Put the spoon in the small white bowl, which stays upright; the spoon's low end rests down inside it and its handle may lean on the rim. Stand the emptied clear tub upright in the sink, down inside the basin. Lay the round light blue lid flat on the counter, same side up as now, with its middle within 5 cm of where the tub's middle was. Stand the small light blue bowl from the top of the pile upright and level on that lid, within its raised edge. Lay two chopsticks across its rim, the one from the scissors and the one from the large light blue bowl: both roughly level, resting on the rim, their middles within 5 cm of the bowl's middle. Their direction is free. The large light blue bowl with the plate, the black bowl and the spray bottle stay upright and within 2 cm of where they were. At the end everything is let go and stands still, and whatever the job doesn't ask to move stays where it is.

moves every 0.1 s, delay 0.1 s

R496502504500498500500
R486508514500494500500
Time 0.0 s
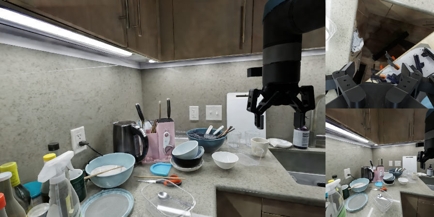C508 R571534348502600497600498491085

R469519529500487500500
R449533544501479501500
R426549554501471501500
R405567558501465501500
R420557544501471501500
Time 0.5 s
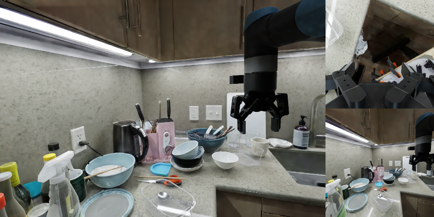C508 R561540358502600498600498506085

R409569538500469501500
R401580529500468501500
R420566520500474501500
R414575513500473501500
R416577504500473501500
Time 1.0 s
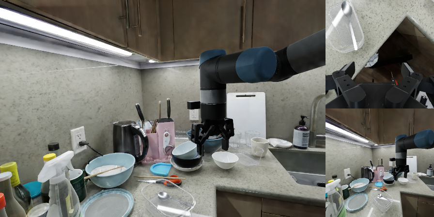C508 R536559369501600499594499535085

R420576499500475501500
R434564495500479501500
R455546495500485501500
R473529495500491501500
R486516497500495500500
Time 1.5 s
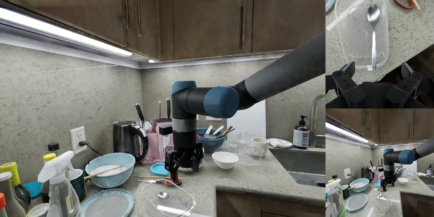C508 R514579371500600500582500557085

R493508498
R497505498
R498503498
R499502499
hold
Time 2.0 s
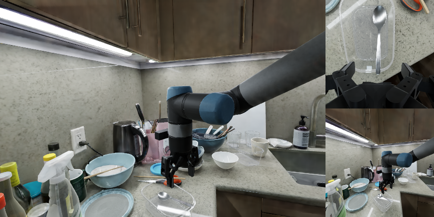C508 R510583370500600500580500560085

hold
hold
hold
R501506500500500500460
R501512500500500500460
R501517500500501500460
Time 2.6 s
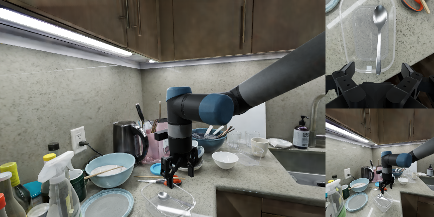C508 R510583370500600500580500560085

R501522500
R501524500500501500460
R501520499500500500462
R501521499500500500476
R501521499500500500481
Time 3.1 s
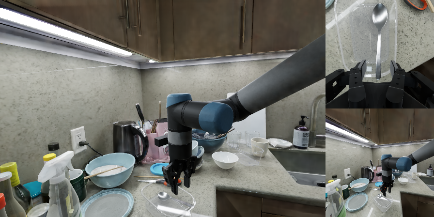C508 R510589370500600500580500560043

R501523499500500500484
R501525499499500500494
R501526499
R501521499
R501520499
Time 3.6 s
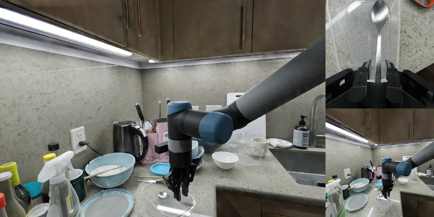C508 R510595370500600500580500560026

R501520499
R501516499
R501513499
R501509499500501500474
R501506499500501500474
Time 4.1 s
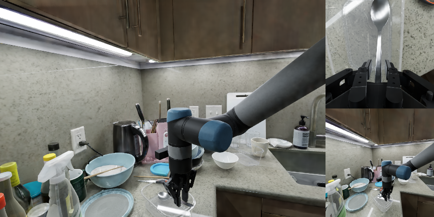C508 R510600370500600500580500560026

R501504499500501500474
R501503499
R501502499500500500482
R501502499500500500489
R501501499500500500489
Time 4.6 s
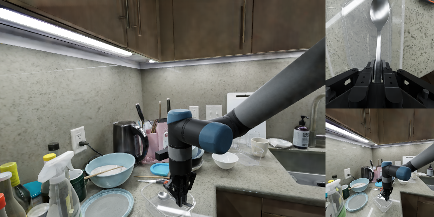C508 R510601370500600500580500560011

R501501499500500500489
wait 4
R501497499
R501493499
R503488497501500501490
R504483495503500502490
R505479494505500504490
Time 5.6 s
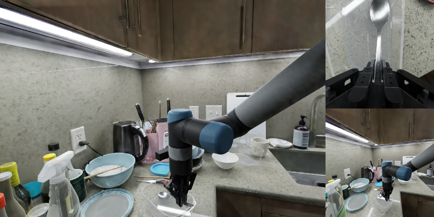C508 R510600370500600501580500560011

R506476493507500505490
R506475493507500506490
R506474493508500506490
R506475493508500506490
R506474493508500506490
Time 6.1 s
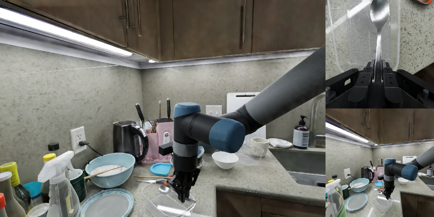C508 R512594368495600507580500560011

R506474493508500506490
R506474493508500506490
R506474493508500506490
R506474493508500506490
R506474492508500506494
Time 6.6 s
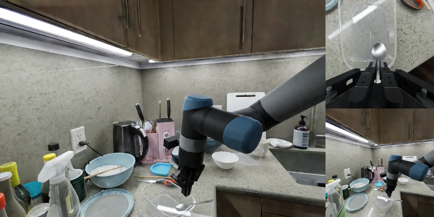C508 R514588366490599514580500560006

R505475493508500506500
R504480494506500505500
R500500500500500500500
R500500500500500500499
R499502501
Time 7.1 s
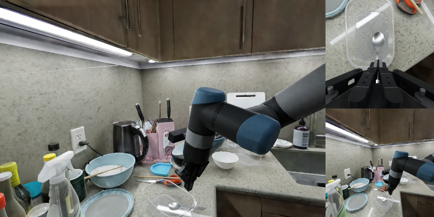C508 R515583364485597520580500560001

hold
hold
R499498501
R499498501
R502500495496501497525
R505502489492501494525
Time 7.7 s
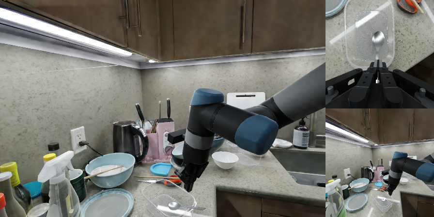C508 R515583364485597520580500560001

R508504484489502492525
R510505481486502490525
R511506479485503489518
R511506479485503489500
R508511483488502491500
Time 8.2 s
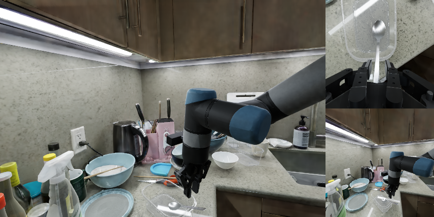C508 R517584360492599510581500558025

R505515488492501494500
R502520493495501496500
R501523496
R500519498
R500519499
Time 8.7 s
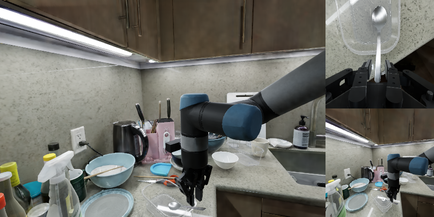C508 R519588357500600500582500557025

R501519499
R501517499
R501514499
R501510499500500500474
R501507499500500500474
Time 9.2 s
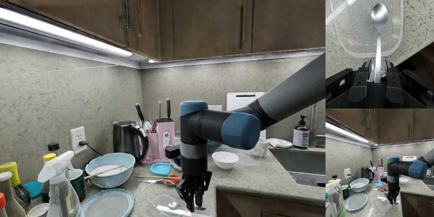C508 R518593357500600500583500556025

R501504498500500500474
R501503498
R501502498500500500482
R501502499500500500488
R501502499500500500488
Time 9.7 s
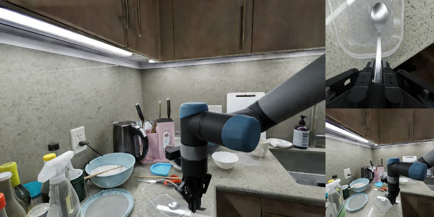C508 R518594357500600500583500556012

R501501499500500500488
hold
hold
hold
hold
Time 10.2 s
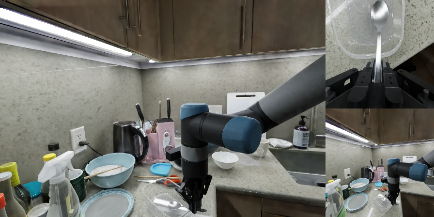C508 R519595356500600500583500556012

R500496500
R500492500
R500486500506500504490
R500481499511500508490
R500478499517500512490
R501476499521500515490
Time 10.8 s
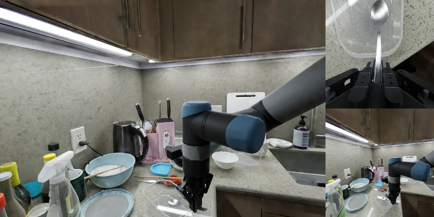C508 R519592356498600503583500556012

R501475498523500516490
R501474498524500517490
R501474498524500517490
R501474498525500517490
R501479498519500513490
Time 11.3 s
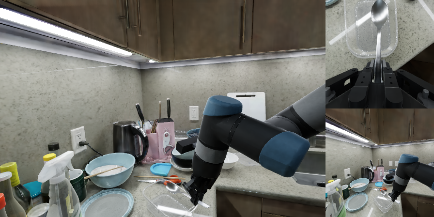C508 R520586355483595526583500556012

R501484499513500509490
R500489500508500506490
R500493500504500503490
R499495501502500502490
R499496501
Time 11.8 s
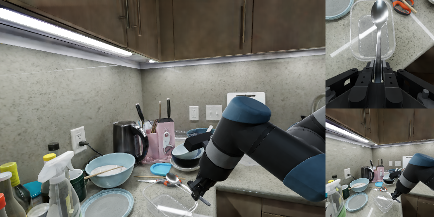C508 R520582354474589538583500556012

R499497501
R499498501
hold
hold
hold
